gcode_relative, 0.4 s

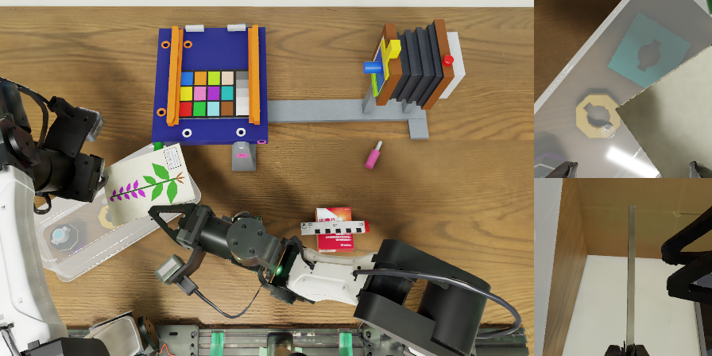R 207 205 184, 38 92 -6, 0 7 100, 3. L 259 310 214, 27 -13 -95, -27 -96 5, 40. Camera 22 31 890, 33 -1 -94, 0 -100 1

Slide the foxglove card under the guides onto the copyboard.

T1 G91 G1 X10.1 Y-46.2 Z-14.2 A3.3 B-1.0 C-8.7 S0.0
T2 G91 G1 X8.5 Y-13.4 Z7.8 A1.7 B-3.3 C-9.8 S39.9
